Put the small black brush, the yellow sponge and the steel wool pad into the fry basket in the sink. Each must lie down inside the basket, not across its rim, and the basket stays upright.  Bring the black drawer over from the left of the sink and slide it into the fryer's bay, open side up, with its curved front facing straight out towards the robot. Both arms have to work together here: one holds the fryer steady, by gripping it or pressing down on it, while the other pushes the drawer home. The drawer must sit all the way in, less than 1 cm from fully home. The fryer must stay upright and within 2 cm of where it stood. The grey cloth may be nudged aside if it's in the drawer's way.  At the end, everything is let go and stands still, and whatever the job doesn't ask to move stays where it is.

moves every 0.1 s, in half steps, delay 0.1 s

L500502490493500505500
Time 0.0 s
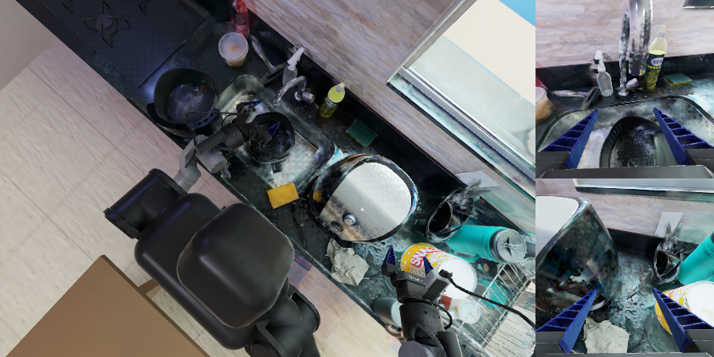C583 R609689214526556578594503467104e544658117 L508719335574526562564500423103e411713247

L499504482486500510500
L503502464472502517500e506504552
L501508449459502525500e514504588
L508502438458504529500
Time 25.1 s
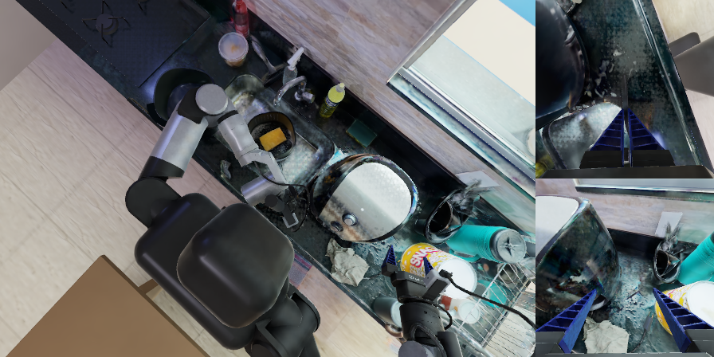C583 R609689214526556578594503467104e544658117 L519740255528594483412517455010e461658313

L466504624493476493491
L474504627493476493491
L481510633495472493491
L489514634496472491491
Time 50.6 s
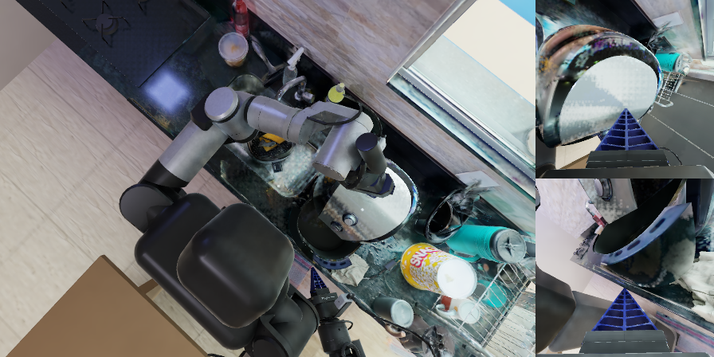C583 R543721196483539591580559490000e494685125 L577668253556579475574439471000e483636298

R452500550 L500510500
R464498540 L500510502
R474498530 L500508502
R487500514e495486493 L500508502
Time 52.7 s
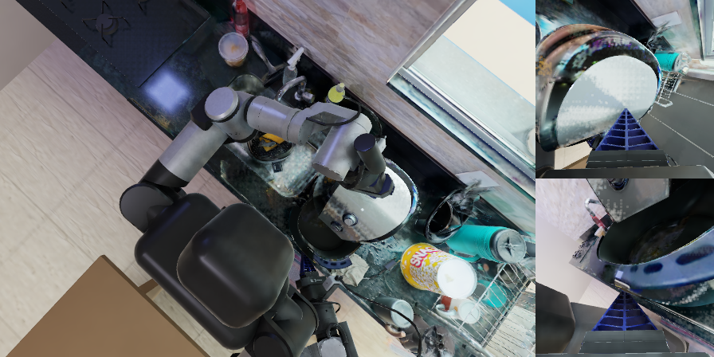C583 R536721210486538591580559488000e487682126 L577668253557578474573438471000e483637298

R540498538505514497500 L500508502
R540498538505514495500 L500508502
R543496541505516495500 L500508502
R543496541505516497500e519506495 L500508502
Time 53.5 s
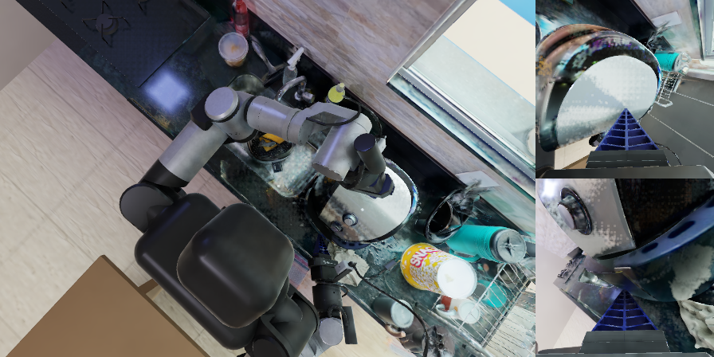C583 R551722225506534594579556475000e493686126 L577668253557578474573438471000e483637298

R517494517e520498492 L500508502
R512496510e525492484 L500508502
R511498508 L500508502
R512498510 L500508502
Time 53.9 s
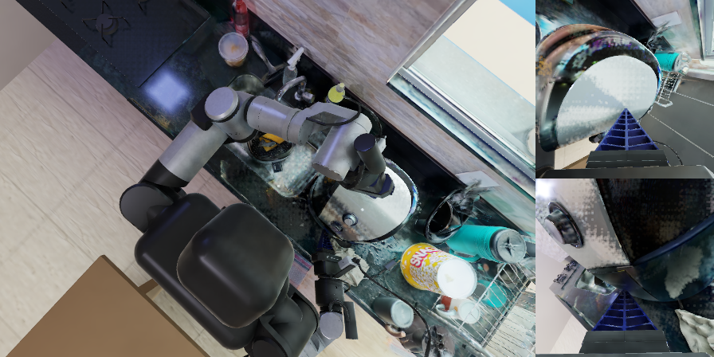C583 R554721228509532594579556474000e497687125 L577668253557578474573438471000e483637298

R514498511 L500508502
R511498506 L500508502
R507498503 L500508502
R506498501 L500508502
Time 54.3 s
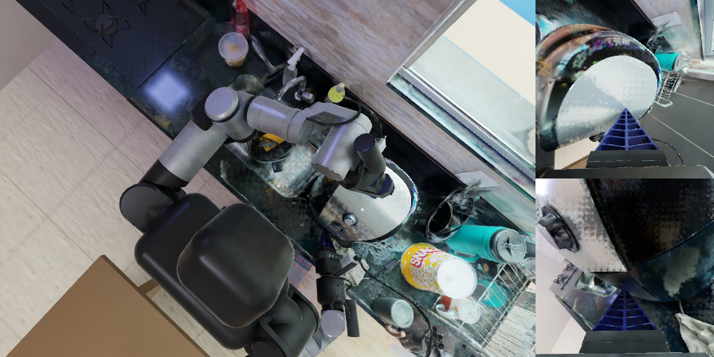C583 R555721229508532594579556474000e499687125 L577668253557578474573438471000e483637298

R506498501 L500508502
R506498501 L500508502
R506498501 L500508502
R506498501 L500508502
R504498501 L500508502
R504498501 L500508502
R504498501 L500508502
R504498501 L500508502
R504498501 L500508502
R504498501 L500508502
R498498487500498500500 L495492503
R493498474500496500500 L491474504
R488502437496490501517 L462444517500500500540
R488500410494486501517 L438422529498500498540
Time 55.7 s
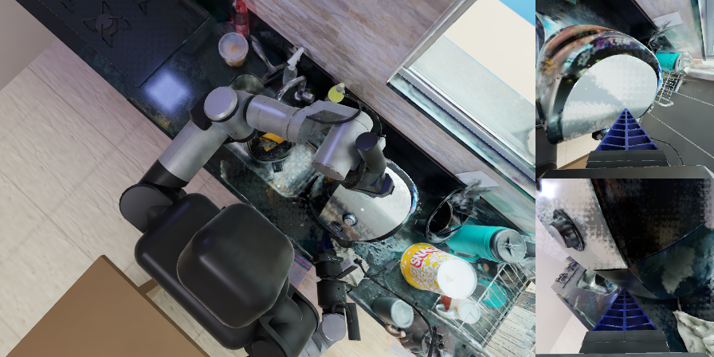C583 R554720226506531595579556476002e498685124 L575666254555579474574439471005e482635299

R521496400491488494540 L433432532501500496540
R545490403491490492540 L434450526500502498540
R550490420493494493540 L452470519500502498540
R542492437495496493540 L473482513500500498540
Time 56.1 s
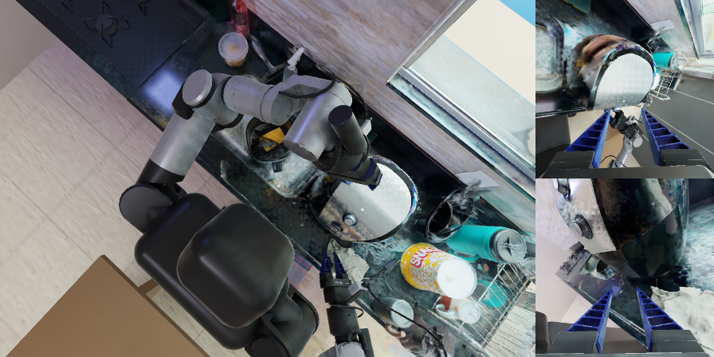C583 R559718207499535593583552481053e501679119 L562654260556579474573438471067e474631305

R526494458497496495540e515514505 L487492504500500500528
R517496473498498498529e508522512 L496494501500500500514
R508496489500500498513
R501500496 L500496500
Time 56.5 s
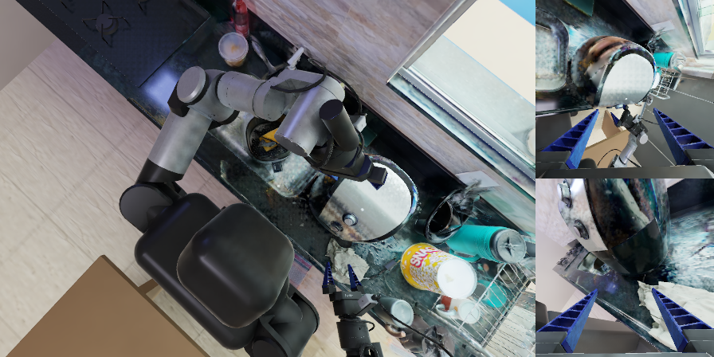C583 R565717200499537593585549482101e505681119 L559653261556579474573439471102e471630307

hold
L500496500
hold
hold
hold
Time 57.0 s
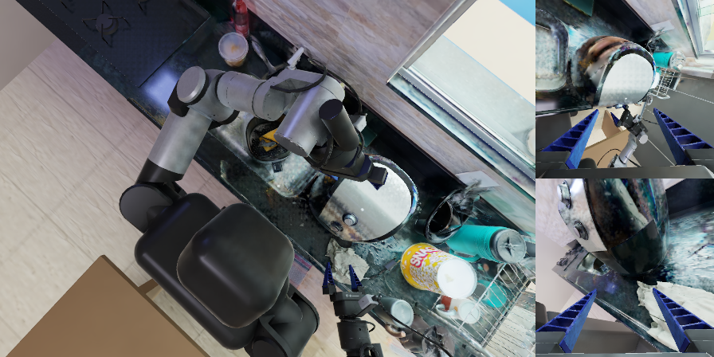C583 R565717199499537593585549481103e505681119 L559652261556579474573438471102e471630307

hold
hold
hold
hold
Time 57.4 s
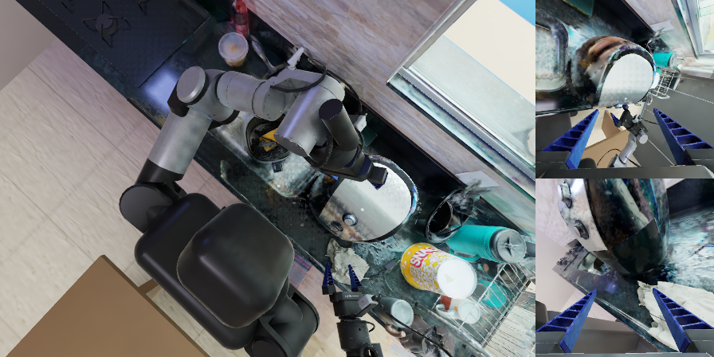C583 R565717199499537593585549482103e505681119 L559652261556579474573438471102e471630307

hold
hold
hold
hold
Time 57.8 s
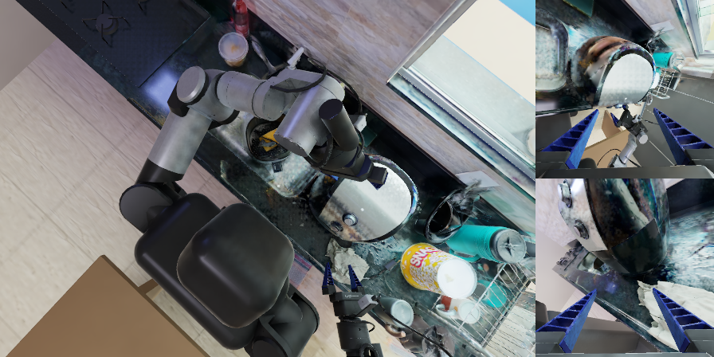C583 R565717199499537593585549482103e505681119 L559652261556579474573438471102e471630307

hold
hold
hold
hold
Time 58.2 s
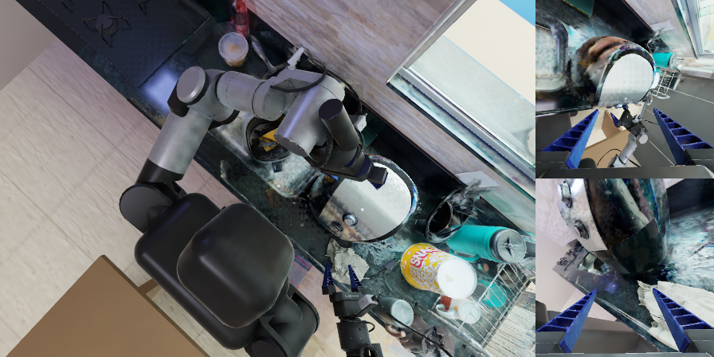C583 R565717199499537593585549482103e505681119 L559652261556579474573438471102e471630307

done
